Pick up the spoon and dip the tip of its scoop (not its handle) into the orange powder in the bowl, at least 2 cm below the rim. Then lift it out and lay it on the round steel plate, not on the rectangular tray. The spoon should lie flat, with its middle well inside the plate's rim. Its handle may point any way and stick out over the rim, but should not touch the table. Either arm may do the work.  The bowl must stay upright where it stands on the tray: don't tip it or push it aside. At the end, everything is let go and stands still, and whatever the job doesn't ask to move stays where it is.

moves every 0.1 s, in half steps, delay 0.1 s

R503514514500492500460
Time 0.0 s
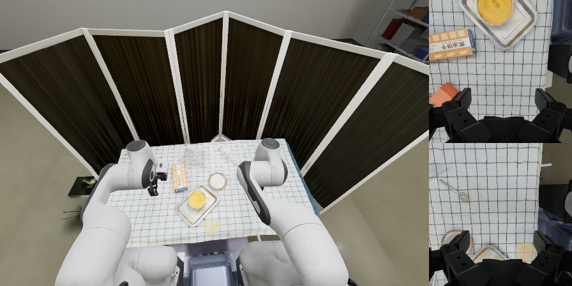C550 R557714357500600499504499400085e562629240 L432713355501600500506500400085e438628237

R508528527500484500460
R514550547500472500460
R519568564500464500463
R521570562498466500472
R520576566498462498481
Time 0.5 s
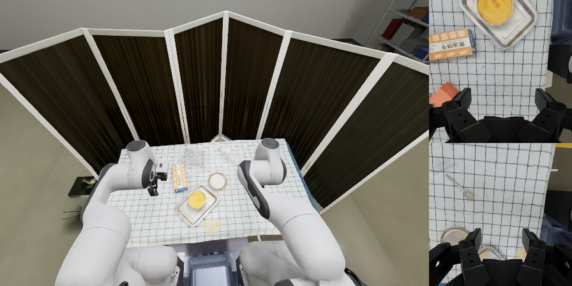C550 R558718362499600500516500401051e562627246 L432713355501600500506500400085e438628237

R518576570498460498490
R516568568498462498500
R516570572498460498500
R518572576498458498500
R518568572500462498500
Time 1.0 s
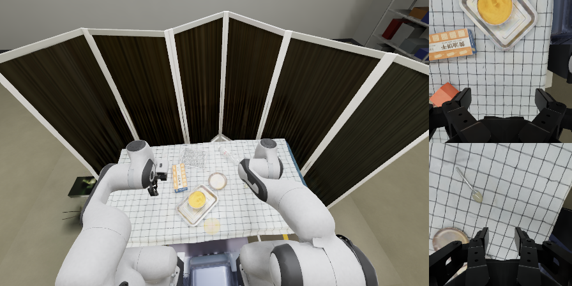C550 R561730372499600500537500407036e563622262 L432713355501600500506500400085e438628237

R520570574500462498500
R522574576500460498500
R520568570498462498500
R520574572498460498500
R518576576500458498500
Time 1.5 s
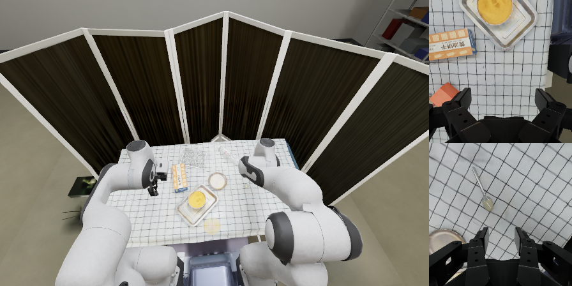C550 R564741383499600500558500418036e564621280 L432713355501600500506500400085e438628237

R516572572500462498500
R514578571500462500500
R512582571500460500500
R511576563500464502500
R511582559500474500500
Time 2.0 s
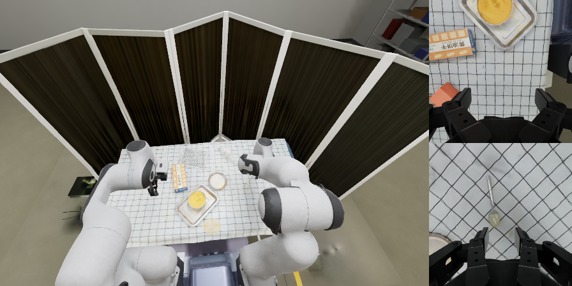C550 R568753394500600500576500435036e562623297 L432713355501600500506500400085e438628237

R510580553500484500500
R510576549500490500500
R508568543500494502500
R509554537
R507546531
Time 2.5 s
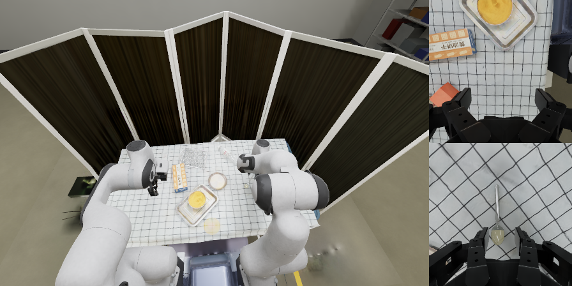C550 R569765401501600499582499442036e561628311 L432713355501600500506500400085e438628237

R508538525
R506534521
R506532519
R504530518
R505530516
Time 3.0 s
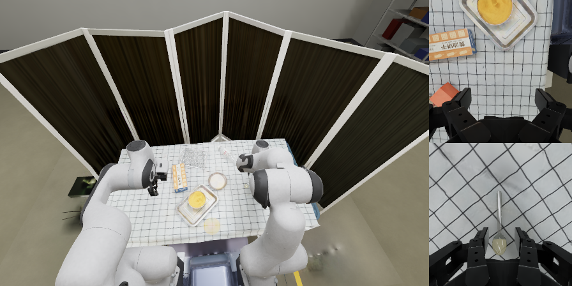C550 R570770403501600499582499443036e560631316 L432713355501600500506500400085e438628237

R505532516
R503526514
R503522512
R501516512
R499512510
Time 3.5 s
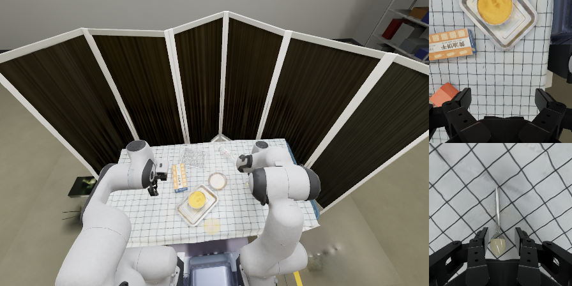C550 R570773404501600499582499443036e560632319 L432713355501600500506500400085e438628237

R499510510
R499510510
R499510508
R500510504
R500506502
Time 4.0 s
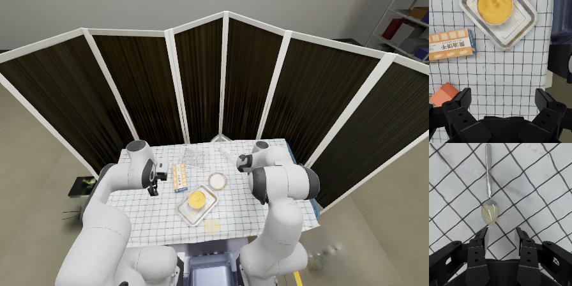C550 R570774405500600499582500443036e560633320 L432713355501600500506500400085e438628237

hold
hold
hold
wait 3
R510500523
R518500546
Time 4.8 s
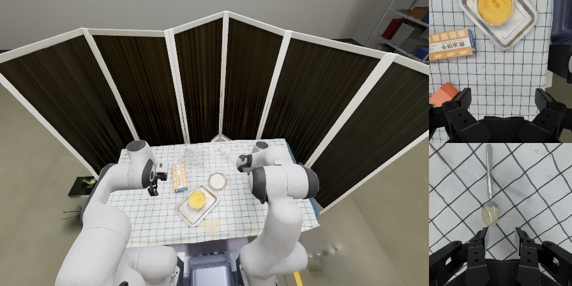C550 R570775406500600500582500443036e561634321 L432713355501600500506500400085e438628237

R528504573
R535510585
R535514587
R529524579
R524532570494500499500
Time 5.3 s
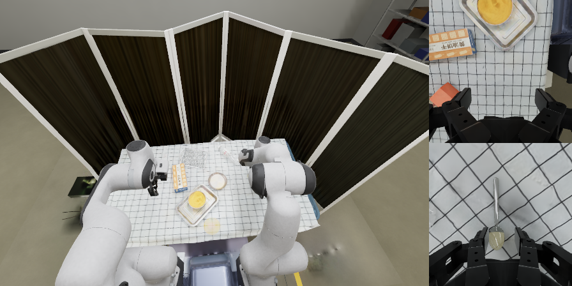C550 R576774419500600503582501443036e562638327 L432713355501600500506500400085e438628237

R514544547494500499500
R506552529494500499500
R501552514494500501500
R499550508
R501536506
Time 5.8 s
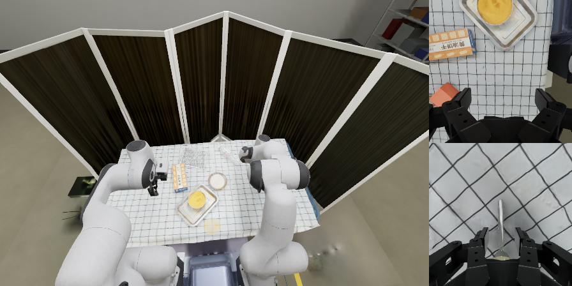C550 R578782425500600501582500443036e563645335 L432713355501600500506500400085e438628237

R501526506
R501518506
R501514508
R501514506
R501514506
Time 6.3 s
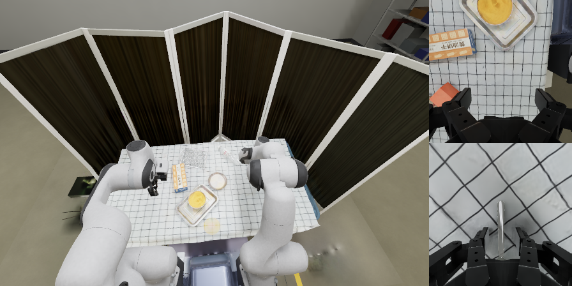C550 R578786426500600500582500442036e563648338 L432713355501600500506500400085e438628237

R501512506
R501508506
R501506506
R501506506
R501506506500498500464
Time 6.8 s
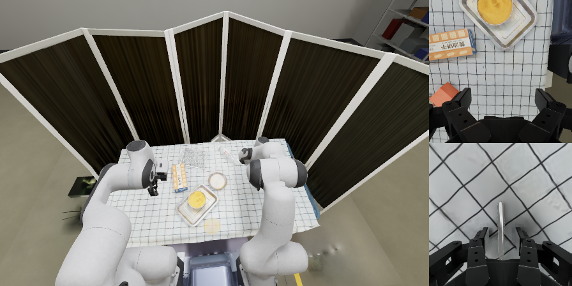C550 R578787426500600500582500442036e563648338 L432713355501600500506500400085e438628237

R501506506500498500464
R500506504500498500467
R498502500500498498476
R492502501500498498485
R490502499500498498492
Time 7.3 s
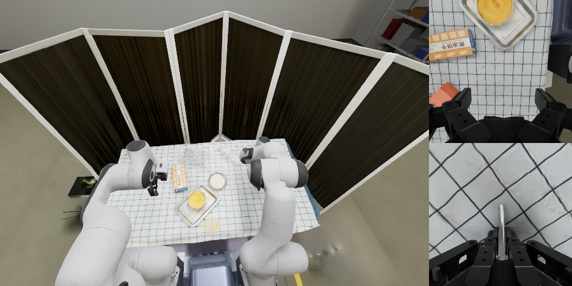C550 R579786426500600500582500442008e564648338 L432713355501600500506500400085e438628237

R490502499500498498492
R492502499500500498492
R492502499
R492502499
R492502499
R492502499
R492502497
R492502497
R494482497
R496462498
R493420489
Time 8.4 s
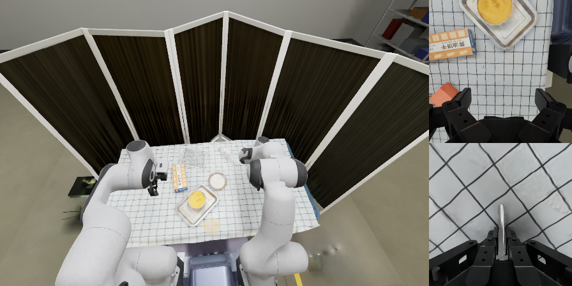C550 R578786426500600500582500443008e563648337 L432713355501600500506500400085e438628237

R494378481
R487354467
R480346448
R489382443494502499492
R501424444492502497492
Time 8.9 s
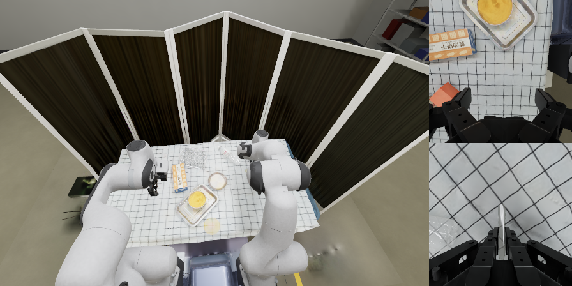C550 R572770429499600503583502444008e561641331 L432713355501600500506500400085e438628237

R512462449492502497492
R522484456492502497492
R523490462492502497492
R521486468494502497492
R516482473494502497492
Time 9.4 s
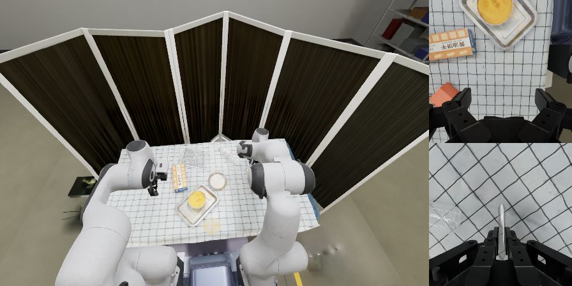C550 R571765425499600502583502444008e561637326 L432713355501600500506500400085e438628237

R510480483
R503484490
R498492496
hold
R498506502
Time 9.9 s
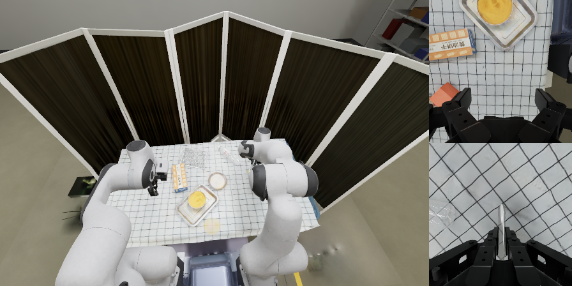C550 R573762422500600500582500443008e561635323 L432713355501600500506500400085e438628237

R498508502
R500506504
R499506506
R501504506
R501504506
R501504506
R501504506
R480502496506500497492
R461498487511500493492
R436492474519500490492
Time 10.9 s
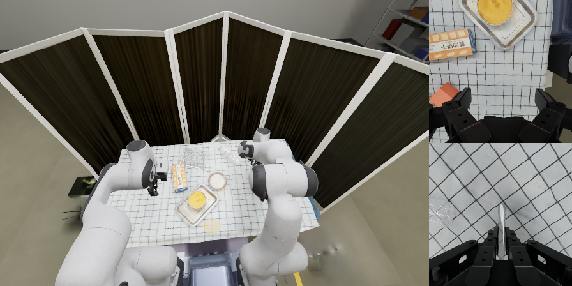C550 R572763421501600500582499443008e561635323 L432713355501600500506500400085e438628237

R417486459523500488492
R414478448523500488492
R415472441525500488492
R419468439525500488492
R421468437527500488492
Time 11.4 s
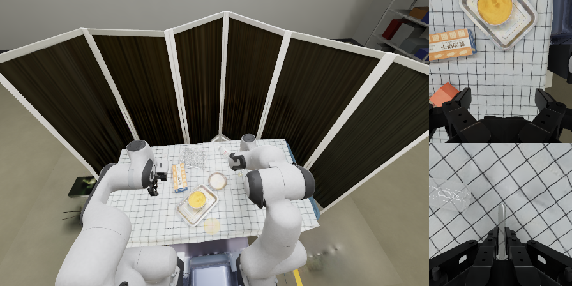C550 R557763417510599511582498443008e556632317 L432713355501600500506500400085e438628237

R444474451521502494492
R444476451519502494492
R442476453521502494492
R432476452523500492492
R443480459518500496492
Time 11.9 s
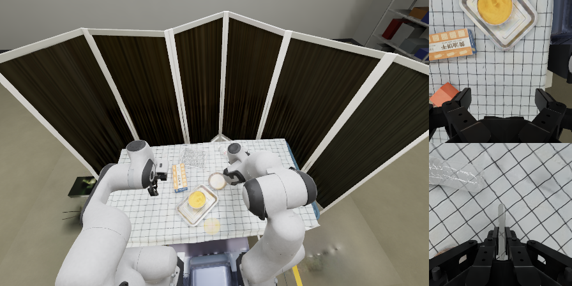C550 R544760410520595523582497443008e553628309 L432713355501600500506500400085e438628237

R437478457518500496492
R437476457521502494492
R430476452523502492492
R447478459514502495492
R448478455515502493492
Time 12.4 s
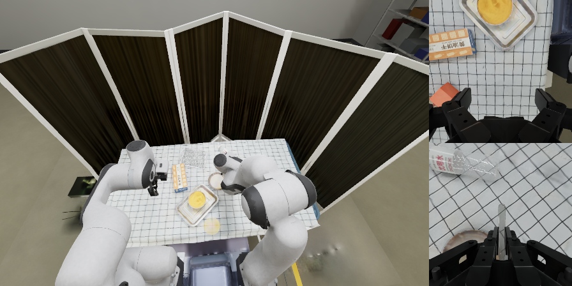C550 R530759403524590535583499444008e551626304 L432713355501600500506500400085e438628237

R445474457517502489492
R436472452519502486492
R449476460515502489492
R445476457515502489492
R443476457517504487492
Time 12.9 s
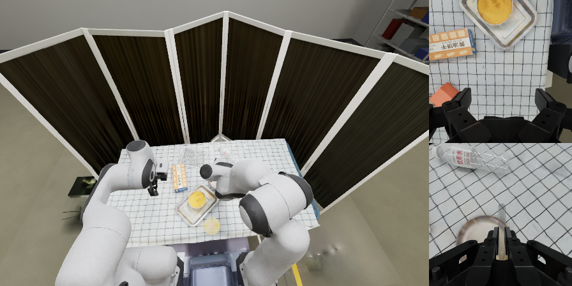C550 R518757397530585544583500444008e548625301 L432713355501600500506500400085e438628237

R436474454521504486492
R451476464517502489492
R445476465519502490492
R442474469519502488492
R433472466521502486492
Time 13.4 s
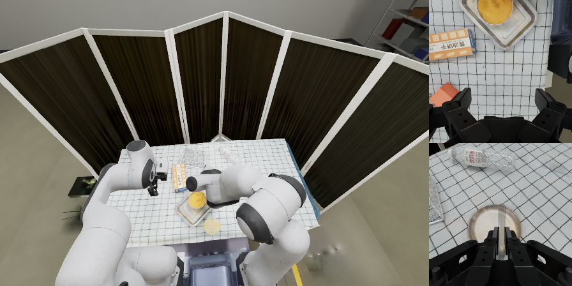C550 R507755389536578552582500443008e544625298 L432713355501600500506500400085e438628237

R446478475517502487492
R440488473519500488492
R438498473519502486492
R444504475517502485492
R446522473513502489492
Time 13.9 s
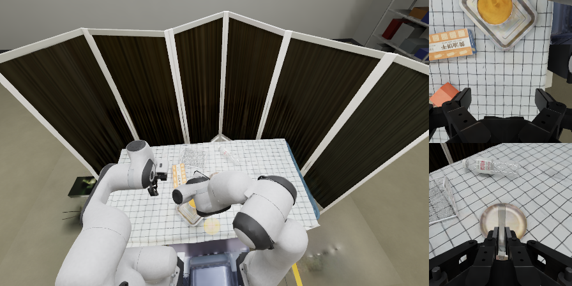C550 R495751383541569560583501444008e540626296 L432713355501600500506500400085e438628237

R452536474509502493492
R469534485504502494492
R481538488
R487536491
R489532491
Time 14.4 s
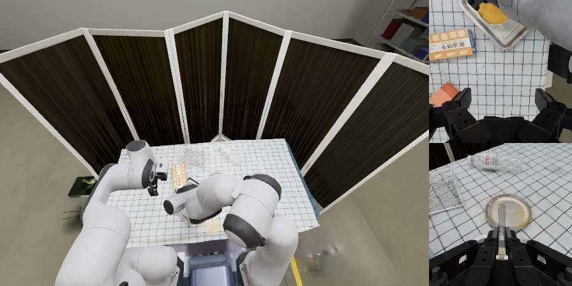C550 R488757377542565563583500444008e532629298 L432713355501600500506500400085e438628237

R487530491
R489520493
R490516495
R492512495
R492512495
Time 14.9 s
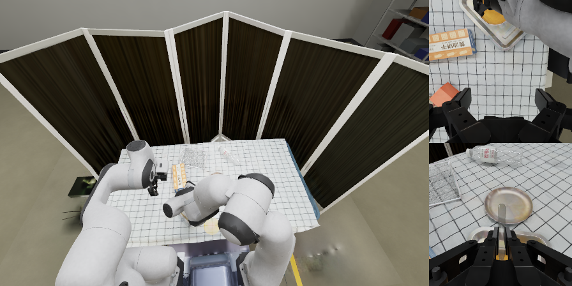C550 R487762376543565563583500444008e529631300 L432713355501600500506500400085e438628237

R493514493
R491516493
R492514495
R494508497
R496504500
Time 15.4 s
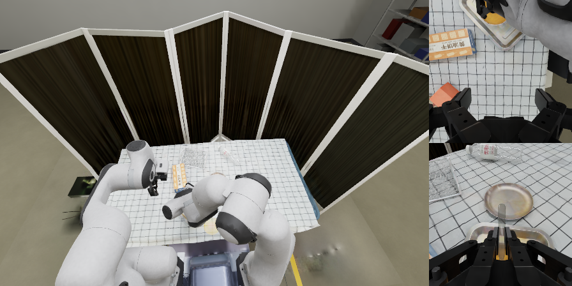C550 R486765374543565563583500444008e527632301 L432713355501600500506500400085e438628237

hold
hold
hold
hold
hold
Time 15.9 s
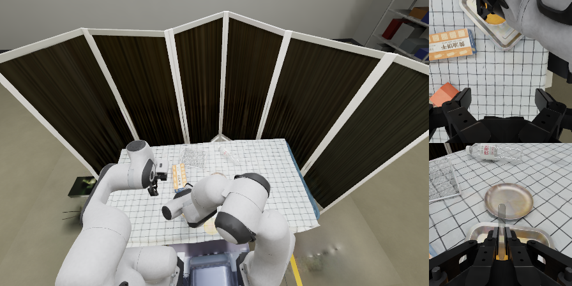C550 R486765374543564563582500443008e526632301 L432713355501600500506500400085e438628237

hold
hold
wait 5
R507482509
R513466517
R522438528
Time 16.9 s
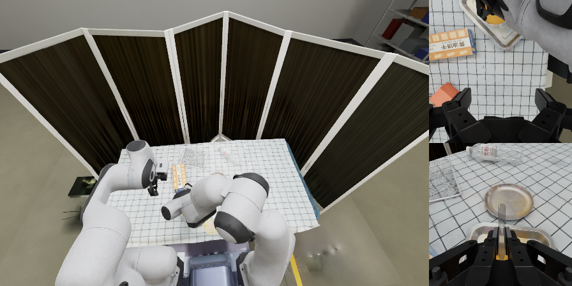C550 R486765375544564563582500443008e527632301 L432713355501600500506500400085e438628237

R529414537
R538414543492498503492
R548424546485498509492
R558456547472498518492
R563488543460498527492
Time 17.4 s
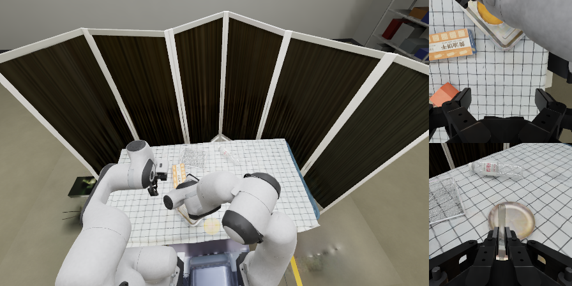C550 R490753384544565562582500442008e533629300 L432713355501600500506500400085e438628237

R567510544453498530492
R567522544451498534492
R560526545453496536492
R554526545455496536492
R548528546455494536492
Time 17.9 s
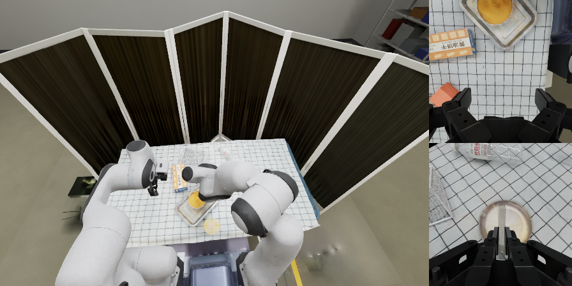C550 R504756396531587538580498441008e542628304 L432713355501600500506500400085e438628237

R542530548457494536492
R532534551459494539492
R525538554461494539492
R516556552471494530492
R512572551484494521492
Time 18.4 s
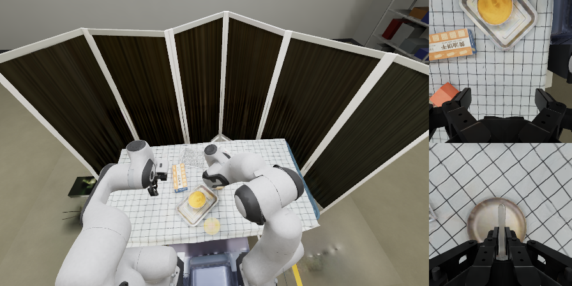C550 R513761402513598513580497441008e546630311 L432713355501600500506500400085e438628237

R505574541491494513492
R491582529497494510492
R486582523501496508492
R484570519503496508492
R487556517503498506492
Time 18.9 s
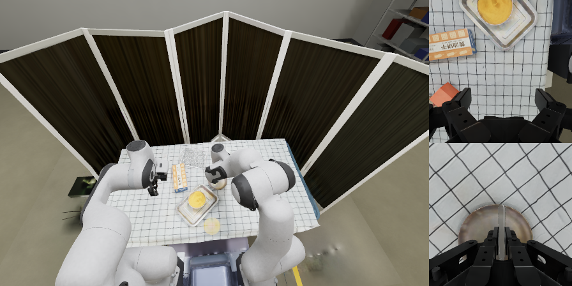C550 R516776406509599506581496442008e545636322 L432713355501600500506500400085e438628237

R488542519505498506492
R490532521505498506492
R492518521508498505492
R494508520506498504492
R494500520508498505492
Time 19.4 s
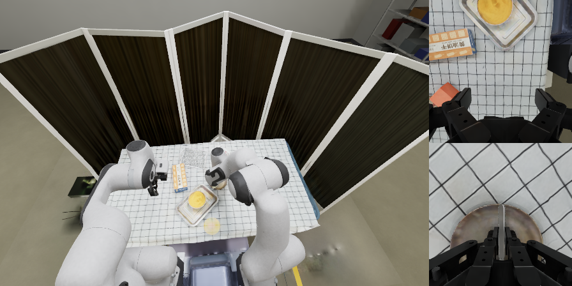C550 R515784406508600505582497442008e543641327 L432713355501600500506500400085e438628237

R494500518506498504492
R497500516506498504520
R497498516506498504520
R497498514506498504519
R499496510504498502511
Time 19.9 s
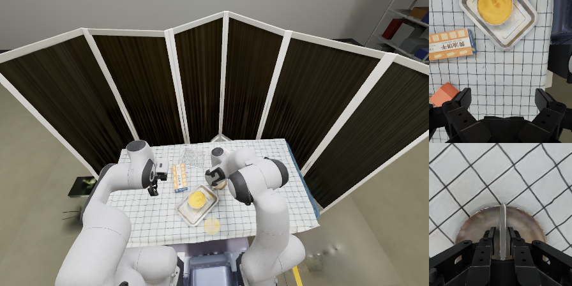C550 R514784407507600507582498443021e543641328 L432713355501600500506500400085e438628237

R501480506
R502464502
R502428498500500500540
R503394494498500500540
R505374488498502500540
